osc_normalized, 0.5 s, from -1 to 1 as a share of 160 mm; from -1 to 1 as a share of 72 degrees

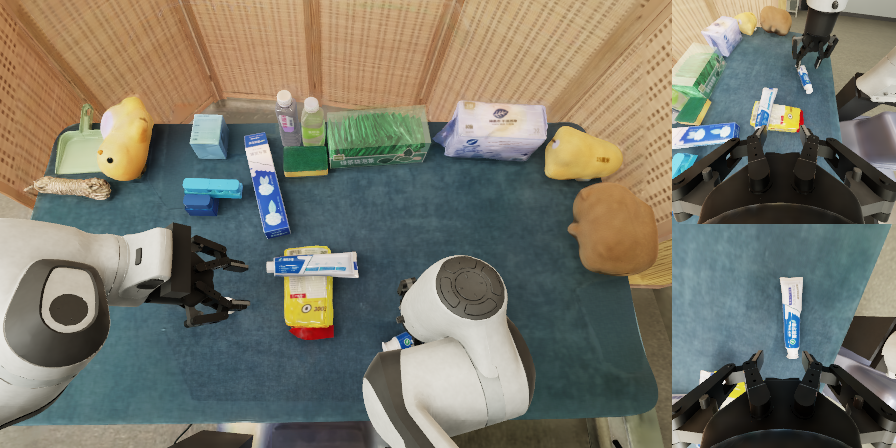R 345 -158 124, -2 -1 -100, -94 -33 2, 61. L 373 145 219, 11 -64 -76, -97 -23 5, 52. Camera 263 -20 831, 35 2 -93, 8 -100 1

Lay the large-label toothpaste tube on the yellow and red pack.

[-0.043, -0.096, -0.007, 0.003, 0.000, 0.008, -0.54, 0.003, -0.029, 0.047, -0.022, -0.030, -0.063, -0.35]
